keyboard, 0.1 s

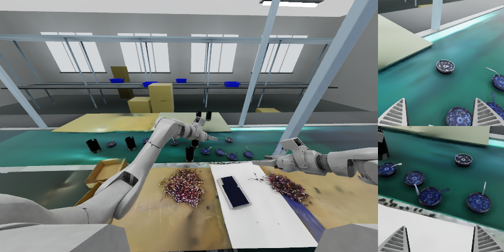R 400 455 416, -26 69 67, 93 0 36, 86. L 154 436 608, 66 54 53, 68 -11 -73, 86. Base. Camera 573, 0 50 87, 100 0 0

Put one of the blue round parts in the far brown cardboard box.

R> z2 L> d23 f14 s12 k1 e4 j3 z2
